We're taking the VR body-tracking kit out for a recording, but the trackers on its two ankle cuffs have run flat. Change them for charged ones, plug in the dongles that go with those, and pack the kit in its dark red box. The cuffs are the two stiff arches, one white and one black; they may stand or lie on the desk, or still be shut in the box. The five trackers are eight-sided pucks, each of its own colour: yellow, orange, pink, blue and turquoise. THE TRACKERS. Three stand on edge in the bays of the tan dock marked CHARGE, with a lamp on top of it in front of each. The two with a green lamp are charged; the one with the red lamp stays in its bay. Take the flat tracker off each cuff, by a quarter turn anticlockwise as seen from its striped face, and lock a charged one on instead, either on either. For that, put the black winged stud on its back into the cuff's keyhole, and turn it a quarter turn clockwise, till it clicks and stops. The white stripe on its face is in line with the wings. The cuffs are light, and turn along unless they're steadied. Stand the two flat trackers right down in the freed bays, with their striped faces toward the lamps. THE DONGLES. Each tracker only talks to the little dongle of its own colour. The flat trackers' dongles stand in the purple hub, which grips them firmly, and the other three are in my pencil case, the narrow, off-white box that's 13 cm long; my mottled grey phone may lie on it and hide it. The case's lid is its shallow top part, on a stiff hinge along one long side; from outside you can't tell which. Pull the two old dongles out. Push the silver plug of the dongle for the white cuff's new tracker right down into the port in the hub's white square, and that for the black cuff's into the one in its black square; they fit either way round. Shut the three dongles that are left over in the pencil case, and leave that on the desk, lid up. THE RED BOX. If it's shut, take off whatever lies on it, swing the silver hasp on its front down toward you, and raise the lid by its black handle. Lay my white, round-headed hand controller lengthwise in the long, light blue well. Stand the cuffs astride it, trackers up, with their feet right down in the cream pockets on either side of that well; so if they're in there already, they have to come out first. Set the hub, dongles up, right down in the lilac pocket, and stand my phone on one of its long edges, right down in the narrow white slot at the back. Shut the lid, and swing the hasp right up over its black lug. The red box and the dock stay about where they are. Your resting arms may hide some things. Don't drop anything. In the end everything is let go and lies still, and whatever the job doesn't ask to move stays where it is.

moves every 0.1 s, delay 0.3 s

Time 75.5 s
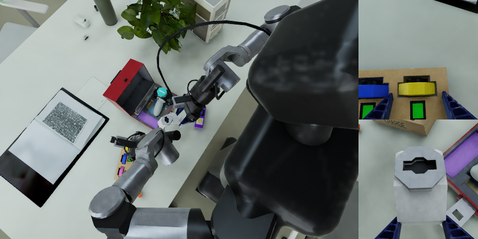C574 R504704302444573460463522590048e593639369 L449718276435576510515500599060e472623222

L521488449500482499500e502505475
L522495444501480499500e505509473
L522502441500478499500
L521505442500478499500
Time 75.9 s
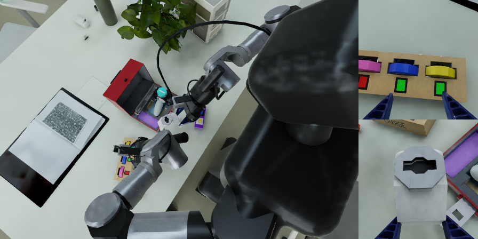C574 R504704302444573460463522590048e593639369 L456710262434575498496500600060e472622217

L518511448500481499500
L516515453500483499500
L511512468500489499500
L507508480499493500500
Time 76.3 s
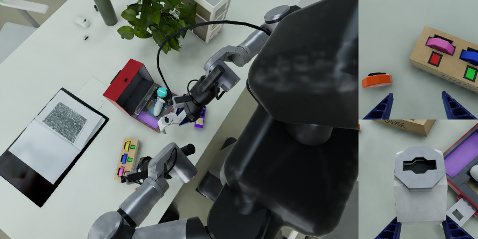C574 R504704302444573460463522590048e593639369 L464712241438576480468499595060e474625208

L502503492500497500500
L500501498e498497503
Le497496504
hold
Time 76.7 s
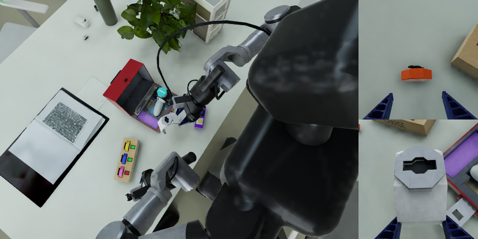C574 R504704302444573460463522590048e593639369 L469716229443577471454500589060e476628203

hold
hold
L497505499
L493511498
